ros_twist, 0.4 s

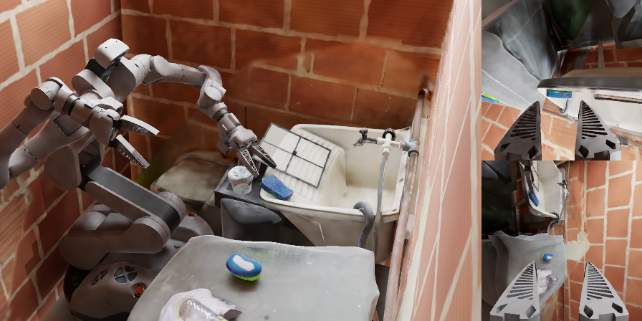R 328 -344 292, 94 -2 -35, 35 -3 94, 119. L 554 33 24, 79 -38 -48, 33 92 -20, 97. Camera 983 -1406 1088, -28 78 -56, 94 34 0

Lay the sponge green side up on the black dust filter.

right_twist: {linear: {x: 0.000, y: 0.000, z: 0.000}, angular: {x: 0.00, y: 0.00, z: 0.00}}
right_gripper: {position: 0.119}
left_twist: {linear: {x: 0.004, y: -0.010, z: -0.015}, angular: {x: 0.11, y: 0.01, z: -0.08}}
left_gripper: {position: 0.098}
